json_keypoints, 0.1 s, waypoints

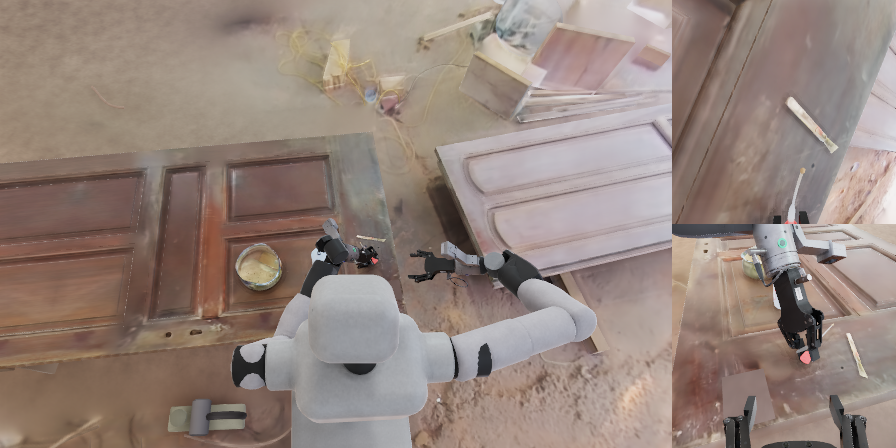R 361 -220 95, 18 89 -41, 98 -20 0, 70. L 420 -97 24, 19 -57 -80, 46 -67 59, 17. Camera -149 48 1359, 47 -1 -88, -4 -100 -1
{"right": {"points": [338.5, -327.7, 144.4, 316.6, -211.4, 95.5, 404.7, -229.6, 95.3]}, "left": {"points": [398.1, -28.3, 119.3, 428.6, -109.5, 34.4, 412.0, -85.1, 13.0]}}

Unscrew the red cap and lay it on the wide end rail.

{"right": {"points": [339.1, -327.7, 144.4, 316.3, -211.5, 95.2, 404.9, -229.5, 94.9]}, "left": {"points": [398.1, -28.2, 119.4, 431.7, -112.9, 37.8, 410.1, -80.8, 9.6]}}
